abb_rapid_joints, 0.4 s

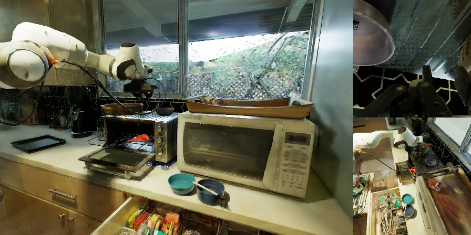R joints 0 27 4 -70 14 135 -31, 843 74 348, 58 23 -78, -42 91 -5, 29. Camera 37 -594 433, 86 48 -18, 49 -87 0
MoveAbsJ [0.0,26.8,3.5,-70.0,14.5,135.0,-30.6], vmax, fine, tool0;
g_MoveTo 28.9;

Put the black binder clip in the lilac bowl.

MoveAbsJ [-2.8,28.2,10.2,-67.0,19.4,128.8,-47.2], vmax, fine, tool0;
g_MoveTo 33.4;
